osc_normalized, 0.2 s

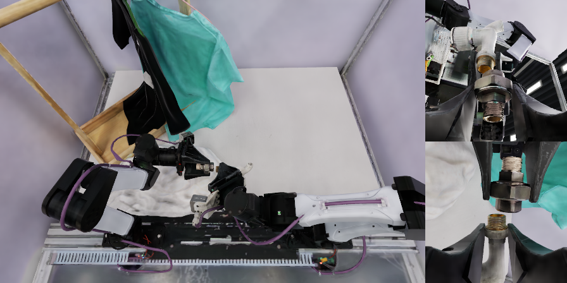R 160 12 198, 71 60 -37, 44 4 90, 27. L 171 57 206, -6 -100 0, 46 -3 89, 40. Camera -110 13 856, 49 3 -87, 1 -100 -3

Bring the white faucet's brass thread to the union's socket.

[0.004, 0.022, 0.002, -0.003, 0.002, 0.003, 1.00, 0.000, 0.000, 0.000, 0.000, 0.000, 0.000, 1.00]
